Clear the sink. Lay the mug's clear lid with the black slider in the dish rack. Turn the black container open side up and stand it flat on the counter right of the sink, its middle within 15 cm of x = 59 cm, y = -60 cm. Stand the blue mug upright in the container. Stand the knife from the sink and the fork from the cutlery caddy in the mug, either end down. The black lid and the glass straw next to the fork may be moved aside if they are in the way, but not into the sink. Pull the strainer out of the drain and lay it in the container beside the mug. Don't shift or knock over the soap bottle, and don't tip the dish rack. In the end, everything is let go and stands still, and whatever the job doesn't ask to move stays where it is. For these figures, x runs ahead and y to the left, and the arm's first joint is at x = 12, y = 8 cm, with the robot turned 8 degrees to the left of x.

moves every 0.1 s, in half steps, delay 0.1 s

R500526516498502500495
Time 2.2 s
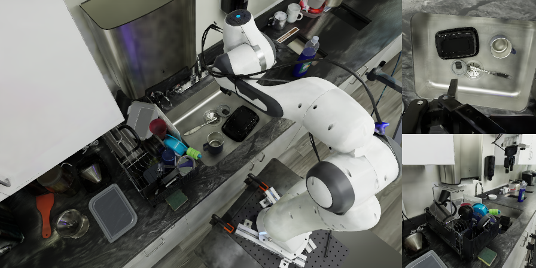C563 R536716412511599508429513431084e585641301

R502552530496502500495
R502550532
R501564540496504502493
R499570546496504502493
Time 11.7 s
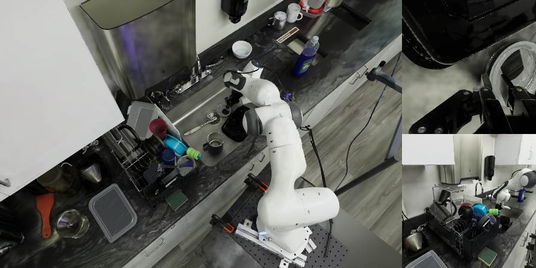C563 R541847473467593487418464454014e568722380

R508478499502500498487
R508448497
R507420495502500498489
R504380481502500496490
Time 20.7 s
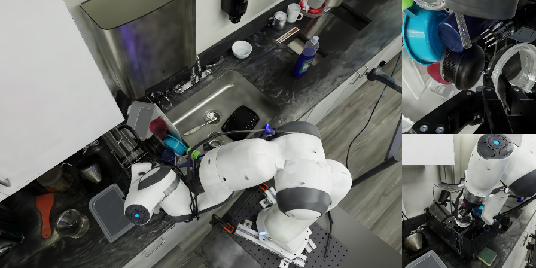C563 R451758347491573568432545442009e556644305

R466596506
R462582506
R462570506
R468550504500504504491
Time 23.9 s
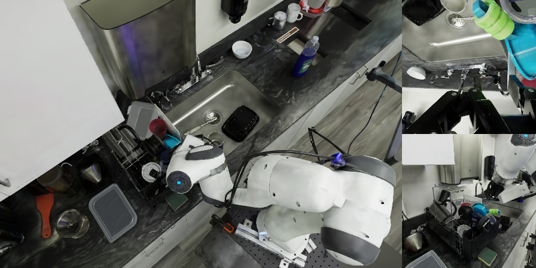C563 R491748370503573569404521482035e582642282

R541532556494520519500
R546538565492522519500
R534536552494518517500
R531544555492518515500
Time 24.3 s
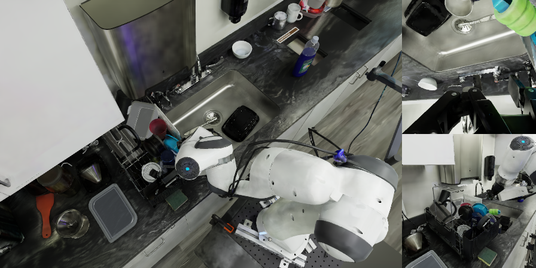C563 R499752379505575566401513493035e581642284

R529550559492518517500
R532556567490520517500
R525550555490516515500
R523554558490516515500
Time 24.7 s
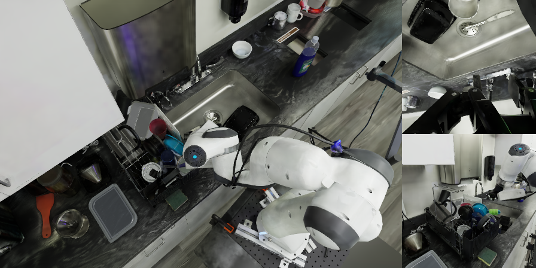C563 R504756386507577563400508501035e578641288

R519554562490518515500
R520558570488520518500
R511550559490516515500
R512554563488516516500
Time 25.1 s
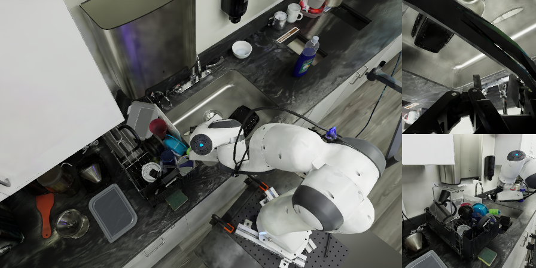C563 R511764396508580559401502511035e574641297

R512560565488518516500
R517564573488520518500
R511556561490514515500
R512560563490514515504
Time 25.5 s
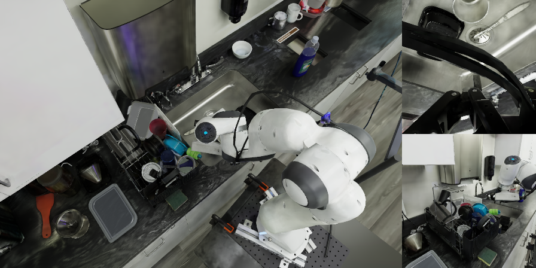C563 R514769403509583555402498519035e571641306

R512562567488516516500
R517566573488520516500
R509556561489516513500
R512560563490516515500
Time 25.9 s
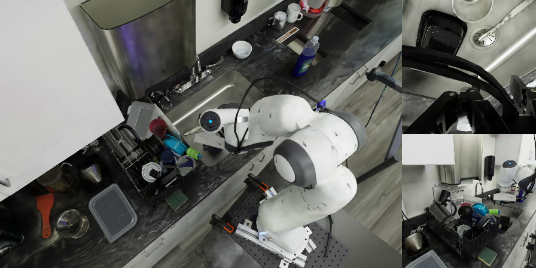C563 R519777413509586550404494528039e569643319

R512564567490516515500
R517568575488518518500
R511558561490514515500
R513562563488514516500
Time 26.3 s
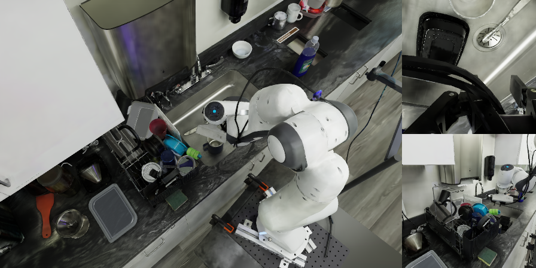C563 R522783420509588546407491535039e568646328

R514564565488516516500
R517568573486518516500
R511558561488514514500
R512560563486512514500
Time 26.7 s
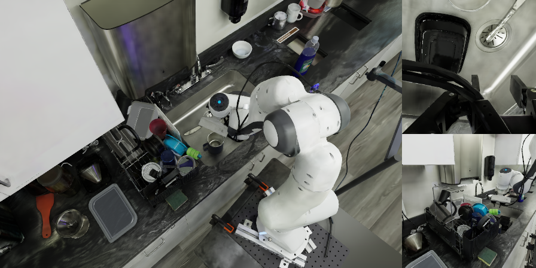C563 R526790429508591541411488544039e568651338

R512564567486512514500
R517568575484514514500
R509558561487510512500
R508562564485510512500
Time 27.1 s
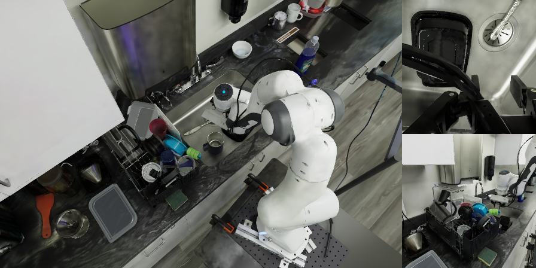C563 R530796438507593535415488551039e569657347

R506566566483512512500
R509570573479514513500
R509560561483510510500
R506564564477508509500
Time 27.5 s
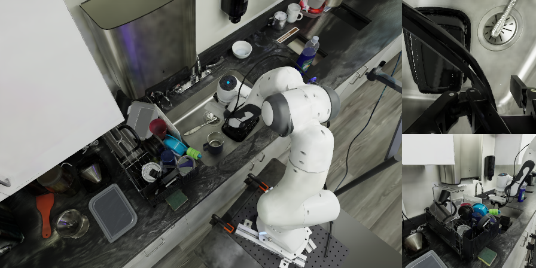C563 R533803446504596528418487556039e572664356

R504568566473506507500
R500570570468506506500
R496582571466504506500
R491590563468502506500
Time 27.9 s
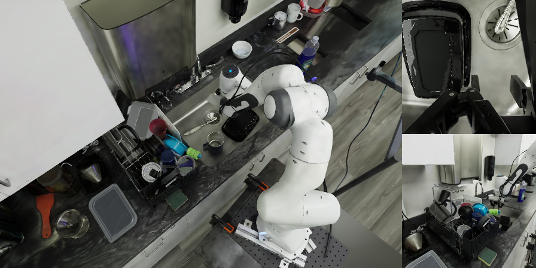C563 R536810455504599516420494560039e576673364

R488590554471500508500
R487584544475500507500
R488562532483500506500
R488552522487502506500
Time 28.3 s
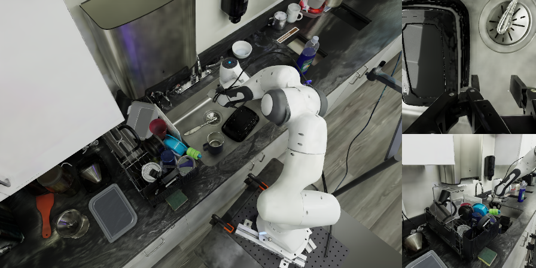C563 R536820462504600504420500560039e577686372

R489546511491502505500
R491542505493502505500
R492540501493502505500
R492536499492502503500
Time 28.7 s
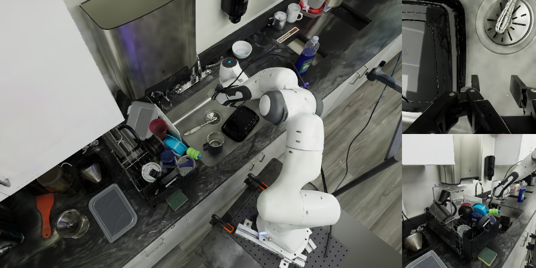C563 R535826464503600502420501560039e577693375

R492534499494502503500
R492534499494502503500
R492534499494500503500
R494530501
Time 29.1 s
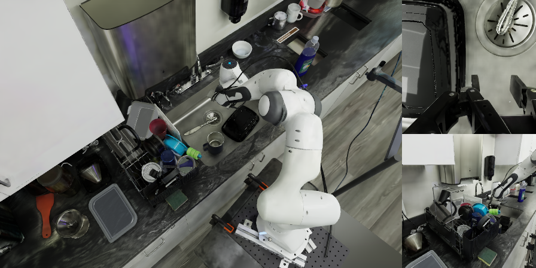C563 R535828464502600501420501560039e577695376

R494524501
R494518499
R494516499
R494514497
